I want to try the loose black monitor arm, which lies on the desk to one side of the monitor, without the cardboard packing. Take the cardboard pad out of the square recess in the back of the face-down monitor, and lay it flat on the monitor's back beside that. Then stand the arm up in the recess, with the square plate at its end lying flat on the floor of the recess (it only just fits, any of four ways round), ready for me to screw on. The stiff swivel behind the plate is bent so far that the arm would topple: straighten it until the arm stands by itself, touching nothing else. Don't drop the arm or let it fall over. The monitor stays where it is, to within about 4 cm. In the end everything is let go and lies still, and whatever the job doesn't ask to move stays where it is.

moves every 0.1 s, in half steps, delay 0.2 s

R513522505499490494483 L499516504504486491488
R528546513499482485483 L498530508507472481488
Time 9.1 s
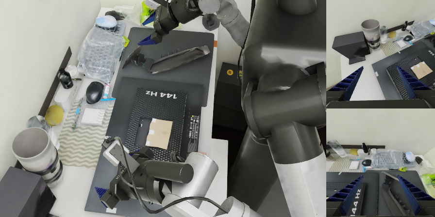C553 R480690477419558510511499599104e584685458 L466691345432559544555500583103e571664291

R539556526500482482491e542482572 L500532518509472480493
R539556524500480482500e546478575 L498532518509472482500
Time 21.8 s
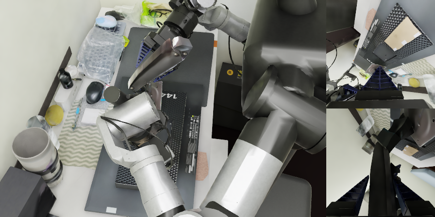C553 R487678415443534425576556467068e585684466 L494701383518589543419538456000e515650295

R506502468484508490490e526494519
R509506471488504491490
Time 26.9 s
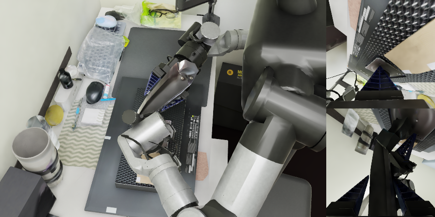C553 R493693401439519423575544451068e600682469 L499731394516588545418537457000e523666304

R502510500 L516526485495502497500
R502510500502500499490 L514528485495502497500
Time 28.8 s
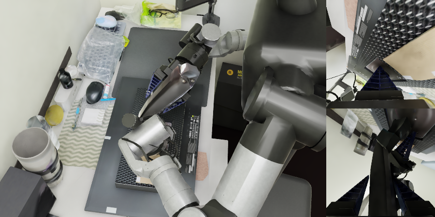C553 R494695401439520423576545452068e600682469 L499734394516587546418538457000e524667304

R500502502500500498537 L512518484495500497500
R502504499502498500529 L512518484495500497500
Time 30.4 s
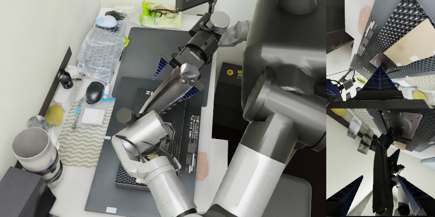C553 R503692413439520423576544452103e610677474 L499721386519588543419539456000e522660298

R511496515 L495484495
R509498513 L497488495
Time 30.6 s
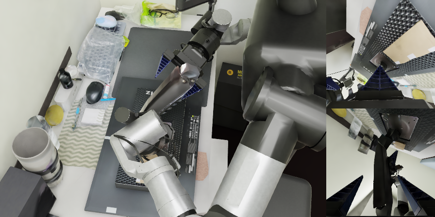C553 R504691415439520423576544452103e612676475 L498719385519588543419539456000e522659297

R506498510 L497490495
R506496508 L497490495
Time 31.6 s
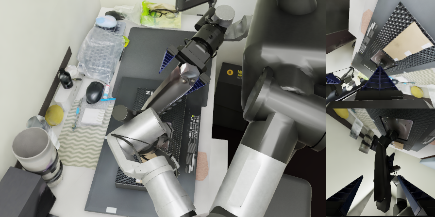C553 R507690418439520423576544452103e614675476 L498715383518588543419539456000e522658296

hold
hold
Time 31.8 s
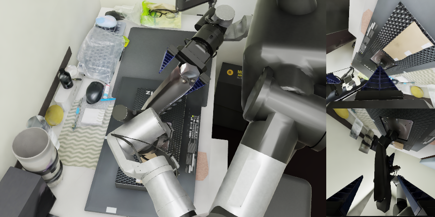C553 R507690418439520423576544452103e614675476 L497715383518588543419538456000e522658296

hold
hold
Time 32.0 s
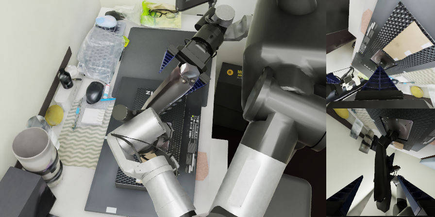C553 R507690418439520423576544452103e614675476 L497715383518588543419538456000e522658296

hold
hold
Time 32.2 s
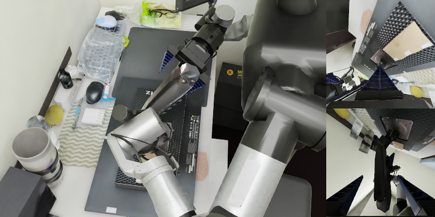C553 R507690418439520423575544452103e614675476 L497715383518588543419538456000e522658296

hold
hold
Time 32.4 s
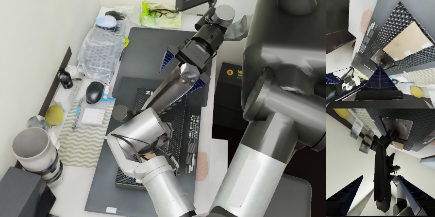C553 R507690418439520423575544452103e614675476 L497715383518588543419538456000e522658296

hold
hold
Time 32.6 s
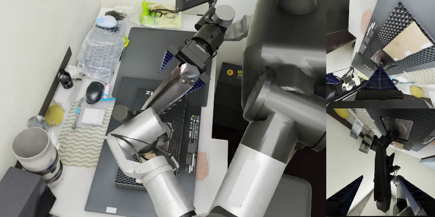C553 R507690418439520423575544452103e614675476 L497715383518588543419538456000e522658296

done
